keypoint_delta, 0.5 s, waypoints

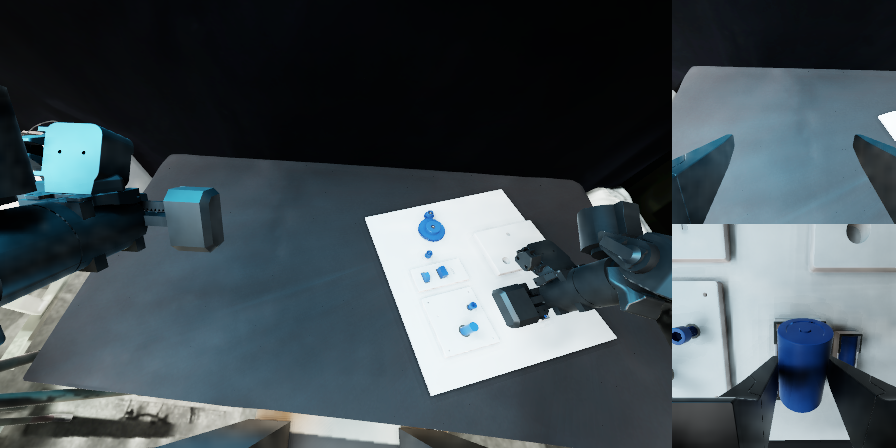R 354 492 142, -2 99 13, 97 -1 24, 30. L -207 258 203, 6 64 77, 100 0 -7, 85. Camera 541, 0 84 55, 100 0 0

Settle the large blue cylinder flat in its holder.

R490492535524499430511500427 L500500500504500500495500500
